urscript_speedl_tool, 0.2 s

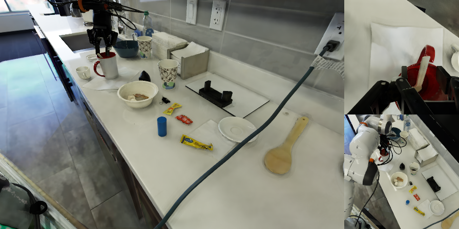R -310 265 751, -11 91 -39, -96 0 27, 42. Camera 393, 0 64 77, 100 0 0

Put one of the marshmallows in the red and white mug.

speedl(in_tool([0.007, -0.003, -0.016, 0.00, 0.00, 0.00]), a=5)
rq_move(126)
